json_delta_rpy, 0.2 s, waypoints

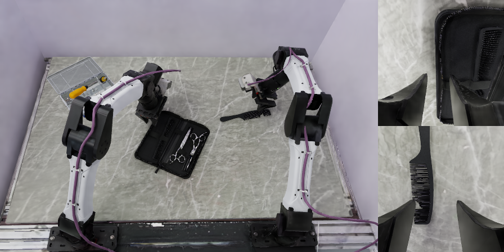R 472 -278 58, -4 51 -86, 97 22 8, 54. L 406 117 36, 21 -15 -97, -40 -91 5, 30. Camera -167 25 960, 51 -4 -86, -2 -100 4

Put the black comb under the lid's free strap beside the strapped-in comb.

{"right": {"position": {"x": -12.4, "y": 0.3, "z": -21.8}, "rotation": {"roll": 2.6, "pitch": 4.4, "yaw": 0.1}}, "left": {"position": {"x": 0.2, "y": -0.1, "z": 0.4}, "rotation": {"roll": 0.0, "pitch": -0.1, "yaw": 0.0}, "grip": 0.34}}
